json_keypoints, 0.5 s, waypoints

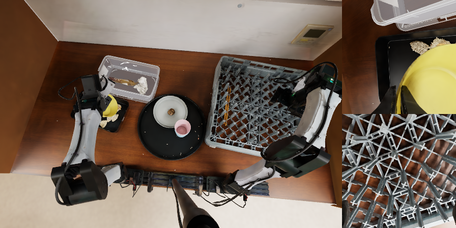R 345 -435 210, 13 -7 -99, -48 -88 0, 93. L 328 387 179, 46 42 -78, -23 -79 -56, 7. Camera 26 31 905, 33 2 -94, 9 -100 1
{"right": {"points": [329.5, -426.3, 328.5, 372.2, -385.5, 209.9, 318.5, -484.4, 209.9]}, "left": {"points": [273.3, 335.9, 273.3, 324.9, 376.1, 171.8, 331.1, 397.2, 186.8]}}

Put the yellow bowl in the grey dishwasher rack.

{"right": {"points": [329.5, -426.3, 328.5, 372.2, -385.6, 209.9, 318.5, -484.3, 209.9]}, "left": {"points": [257.3, 212.5, 308.3, 333.4, 211.4, 215.0, 331.1, 231.2, 215.0]}}
